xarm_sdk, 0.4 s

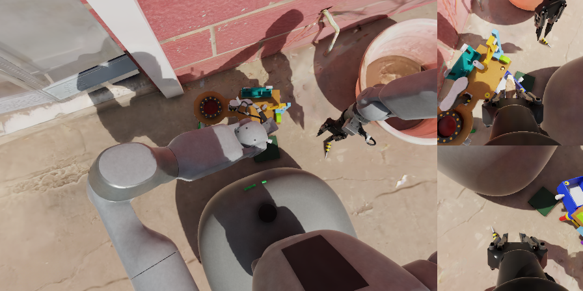R 267 -313 97, -20 25 -95, 81 59 -1, 33. L 355 -70 157, 5 -25 -97, -98 -22 1, 29. Camera 312 99 1142, 5 -2 -100, -32 -95 0
right.set_servo_cartesian([266.9, -313.1, 96.6, -179.2, -18.6, 125.6])
right.set_gripper_position(287)
left.set_servo_cartesian([355.2, -69.7, 157.1, 179.4, -14.9, -77.0])
left.set_gripper_position(253)

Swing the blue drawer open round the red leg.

right.set_servo_cartesian([256.8, -353.5, 88.3, -179.0, -18.9, 140.2])
right.set_gripper_position(330)
left.set_servo_cartesian([359.1, -67.0, 140.6, 180.1, -14.3, -77.4])
left.set_gripper_position(0)
